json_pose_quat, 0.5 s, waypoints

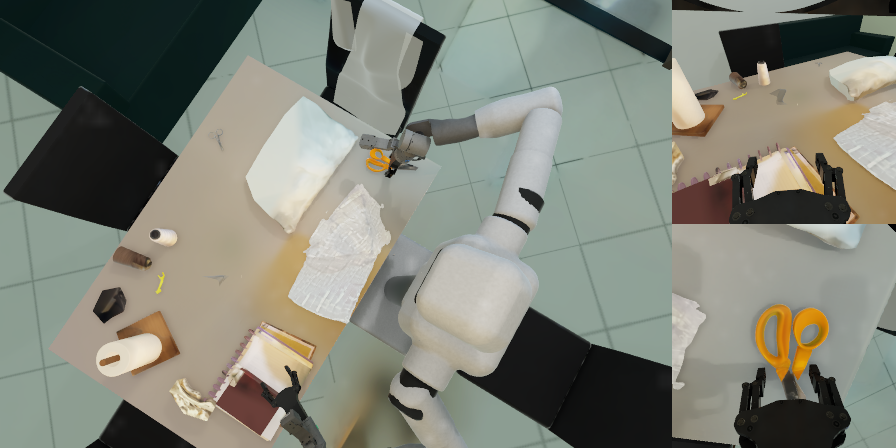R 309 -319 18, 13 4 -99, 27 -96 0, 56. L 263 433 169, 89 -38 -26, -40 -92 -3, 72. Camera 266 107 1356, 7 -11 -99, -85 -53 0
{"right": {"position": [0.309, -0.319, 0.018], "rotation": [0.009, -0.988, -0.138, -0.069], "gripper": 0.056}, "left": {"position": [0.263, 0.433, 0.169], "rotation": [0.113, 0.775, -0.168, 0.599], "gripper": 0.072}}

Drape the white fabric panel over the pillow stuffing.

{"right": {"position": [0.311, -0.321, 0.046], "rotation": [0.007, -0.988, -0.137, -0.073], "gripper": 0.057}}
